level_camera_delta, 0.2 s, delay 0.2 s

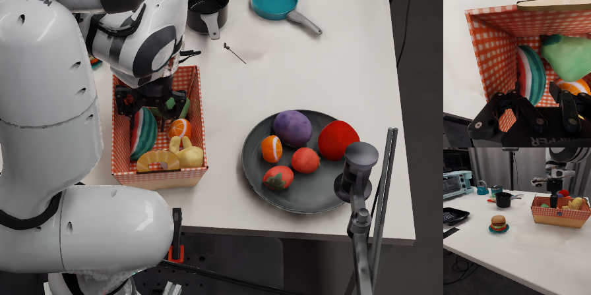R -154 1060 814, -18 98 -11, 98 18 4, 58. Camera 1107, 0 81 58, 100 0 0

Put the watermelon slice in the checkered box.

R506471502501499500503
